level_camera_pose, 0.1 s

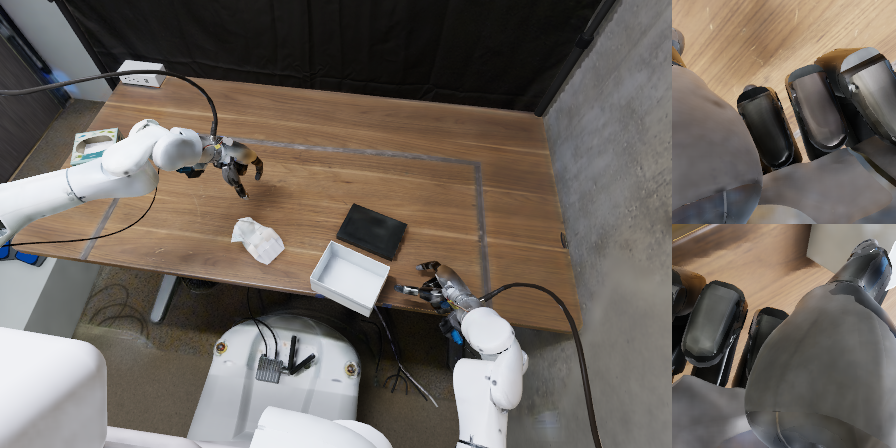R 173 820 314, -73 65 21, -60 -46 -65, 92, tips -32 -118 241, -30 -226 239, -3 -143 149, 20 -139 146, 38 -146 136. L -221 757 548, 7 98 -17, 22 15 96, 58, tips -26 129 243, -27 198 243, -4 148 150, 15 150 144, 34 154 132. Camera 876, 0 87 50, 100 0 0
R543705329427565521440454435092t500500500i500500500m500500500r500500500l500500500 L445689387507598483522515596058t500500500i500500500m500500500r500500500l500500500

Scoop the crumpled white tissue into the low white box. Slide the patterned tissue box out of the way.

R542704325423560523440446441095 L436688389503599484517515598060
